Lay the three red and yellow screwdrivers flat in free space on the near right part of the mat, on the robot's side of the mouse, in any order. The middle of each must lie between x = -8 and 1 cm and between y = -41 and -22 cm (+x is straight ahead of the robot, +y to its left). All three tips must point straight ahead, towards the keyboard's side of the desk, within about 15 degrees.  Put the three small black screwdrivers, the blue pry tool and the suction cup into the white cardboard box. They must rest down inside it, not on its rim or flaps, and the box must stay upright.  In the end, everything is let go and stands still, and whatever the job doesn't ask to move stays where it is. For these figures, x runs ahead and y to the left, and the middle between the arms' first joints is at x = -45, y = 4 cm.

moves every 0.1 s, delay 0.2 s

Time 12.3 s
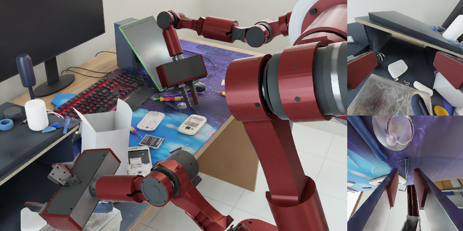C532 R515676550532582452583500555024e564616558 L431646414419538545536472589091e554656353

R500502500
R500502500
R500503500
R500504500
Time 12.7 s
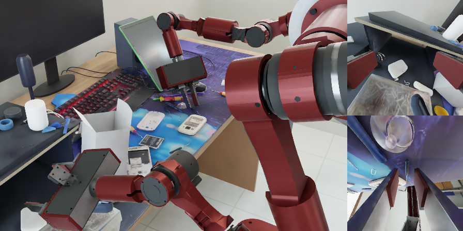C532 R515677550532582452583500555024e564616558 L431646414419538545536472589091e554656353

R500502500
R500502500
R500503500
R500503500
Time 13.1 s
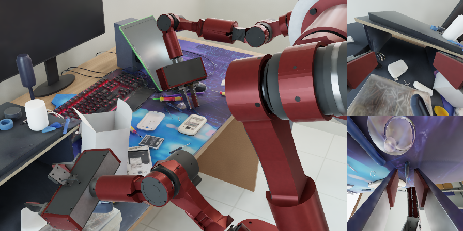C532 R515678550532582452583500556024e564616558 L431646414419538545536472589091e554656353

R500503500
R500503500
R500503500
R500503500
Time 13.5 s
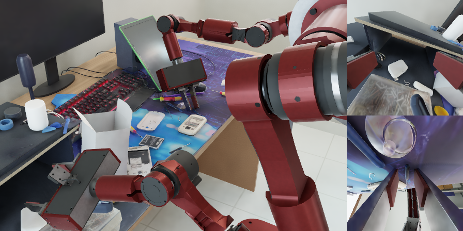C532 R514679550532582452583500556024e564616558 L431646414419538545536472589091e554656353

R500500500
R500500500
hold
hold
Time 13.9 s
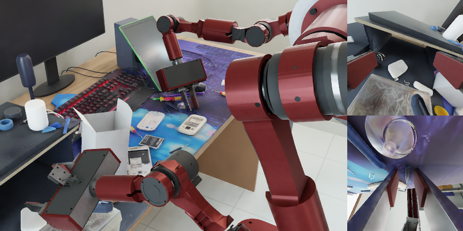C532 R514679550532582452583500556024e564616558 L431646414419538545536472589091e554656353

R500501500500500500476
R500500500500500500476
hold
hold
